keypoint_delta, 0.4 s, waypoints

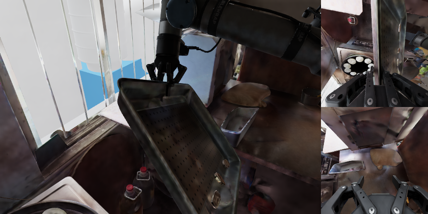R 700 318 1087, -33 89 31, 69 0 73, 88. L 12 322 613, -9 89 -44, 90 -11 -41, 25. Camera 684, 0 53 85, 100 0 0

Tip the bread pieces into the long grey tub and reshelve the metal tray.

L575448526436515551484502536
